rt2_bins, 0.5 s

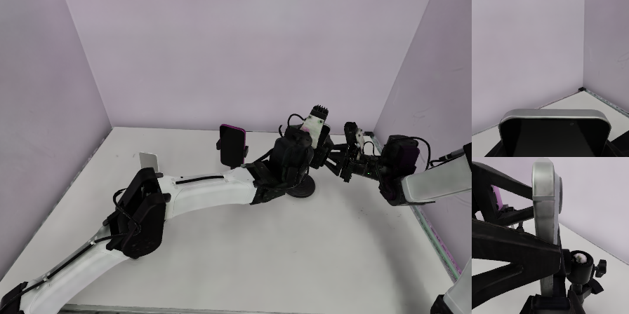R 410 -225 187, 47 88 -6, 88 -47 -1, 25. L 417 -191 248, 88 -47 0, -46 -88 -13, 71. Camera -152 -2 645, 76 2 -65, 3 -100 1

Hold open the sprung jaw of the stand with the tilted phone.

0 124 120 125 128 130 127 255 126 130 127 130 130 96 176
